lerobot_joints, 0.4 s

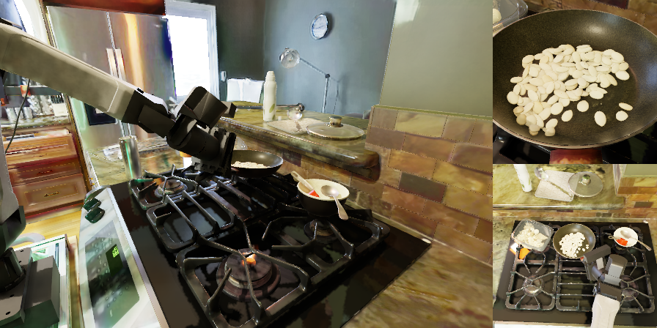R joints -18 99 68 -11 -39 -27, 446 -49 138, 75 42 -51, 47 -88 -3, 27. Camera 173 -548 381, 53 77 -36, 82 -57 -1
{"j1.pos": -17.9, "j2.pos": 98.5, "j3.pos": 68.3, "j4.pos": -11.0, "j5.pos": -38.8, "j6.pos": -26.6, "grip.pos": 36}

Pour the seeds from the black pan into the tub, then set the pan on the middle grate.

{"j1.pos": -17.9, "j2.pos": 94.9, "j3.pos": 68.8, "j4.pos": -5.4, "j5.pos": -39.4, "j6.pos": -26.3, "grip.pos": 0}
